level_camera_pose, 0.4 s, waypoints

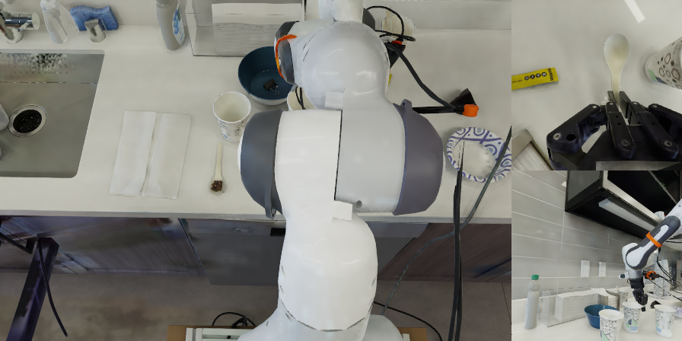R 222 878 607, 22 96 -16, -58 0 -82, 9. Camera 954, -1 89 45, 100 1 0
R555719402522596484442500418009

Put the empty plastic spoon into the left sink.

R552705405519596481429500429000
